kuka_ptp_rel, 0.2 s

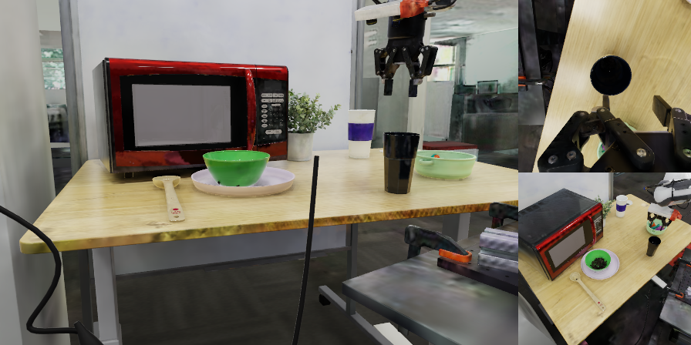R joints -73 -40 63 -151 45 125 43, 396 -73 219, 3 1 -100, 100 4 3, 59. Camera -178 673 219, 82 -54 -20, -55 -84 0

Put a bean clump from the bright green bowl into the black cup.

PTP_REL {A1 -0.56, A2 -0.14, A3 0.28, A4 0.38, A5 -0.17, A6 -0.42, A7 -0.02}
GRIP(87.4)
